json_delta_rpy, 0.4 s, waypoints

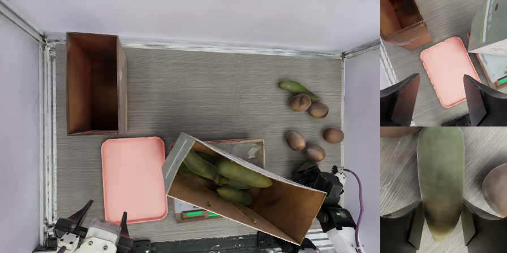R 239 -374 20, 31 -40 -86, -78 -62 1, 47. L 283 290 381, 71 -29 -64, -38 -93 0, 65. Camera 455 204 852, -1 -17 -99, 0 -99 17

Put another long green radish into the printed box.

{"right": {"position": {"x": -0.2, "y": 1.3, "z": 17.6}, "rotation": {"roll": -0.6, "pitch": -0.5, "yaw": -0.2}, "grip": 0.05}, "left": {"position": {"x": 0.1, "y": 0.0, "z": -0.1}, "rotation": {"roll": -0.3, "pitch": 0.1, "yaw": -0.1}}}
